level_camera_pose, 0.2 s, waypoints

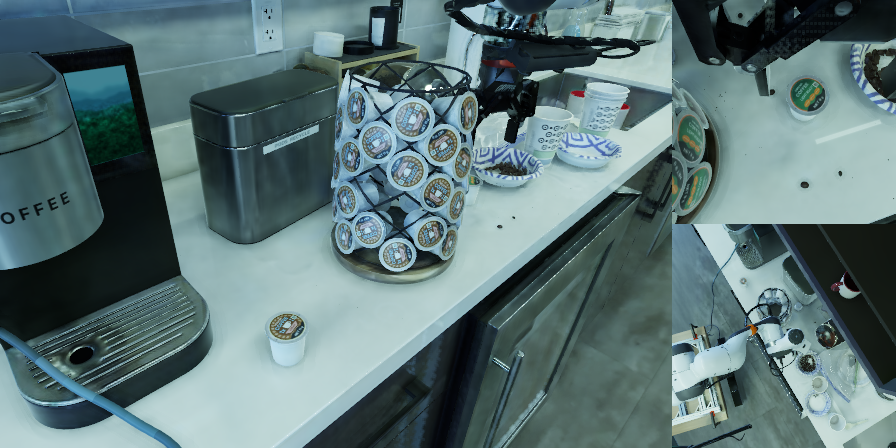R 268 305 725, 1 100 -4, 91 1 41, 88. Camera 426, 1 54 84, 100 -2 0
R567576431501600496591501541088

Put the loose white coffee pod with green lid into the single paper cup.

R563579437501600499590500544088
